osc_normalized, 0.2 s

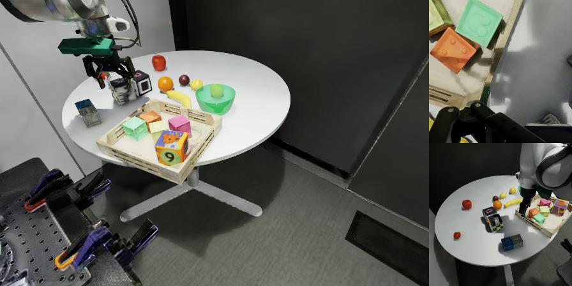R 482 254 139, -1 0 -100, -58 81 0, 88. Camera 206 -426 480, 55 50 -67, 66 -75 -2

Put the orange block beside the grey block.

[0.090, -0.149, -0.017, -0.003, 0.002, -0.232, -1.00]
